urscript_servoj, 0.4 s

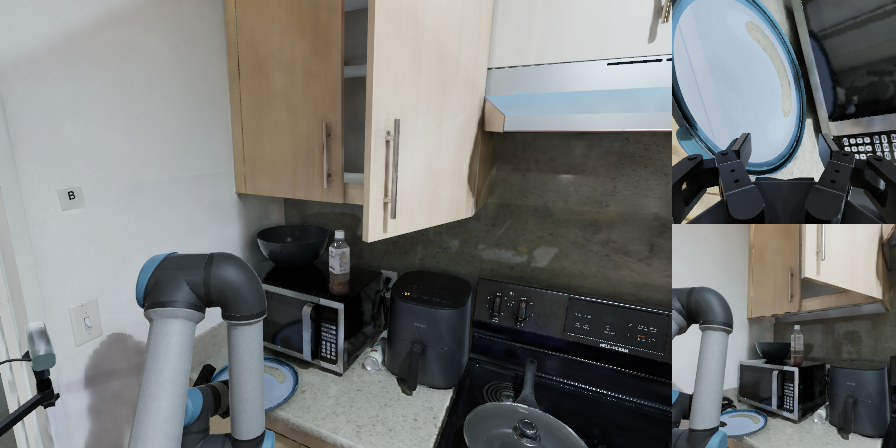R joints -160 -49 147 -249 -111 -60, 427 207 90, 89 -5 -46, 41 -35 84, 61. Camera -410 -302 806, 93 28 -23, 28 -96 0
servoj([-2.7879, -0.8589, 2.5704, -4.3457, -1.9357, -1.0437])
rq_move(73)

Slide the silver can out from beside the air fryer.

servoj([-3.3223, -1.1817, 2.6325, -3.9788, -1.5129, -0.4854])
